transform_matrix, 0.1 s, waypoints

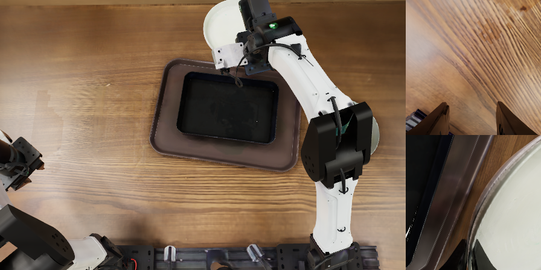R 501 -89 117, 37 9 -92, 89 24 38, 6. L 197 418 133, -2 -2 -100, 77 -64 0, 36. Camera 29 29 904, 31 0 -95, -1 -100 0
right matrix: -0.252 0.893 0.373 0.501 0.968 0.236 0.089 -0.089 -0.009 0.383 -0.924 0.117; gripper: 0.006
left matrix: 0.639 0.769 -0.019 0.197 0.769 -0.639 -0.016 0.418 -0.025 -0.005 -1.000 0.133; gripper: 0.036

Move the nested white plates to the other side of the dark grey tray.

right matrix: -0.212 0.885 0.414 0.465 0.977 0.193 0.088 -0.055 -0.002 0.423 -0.906 0.137; gripper: 0.000
left matrix: 0.642 0.766 -0.014 0.198 0.766 -0.643 -0.020 0.419 -0.024 0.002 -1.000 0.134
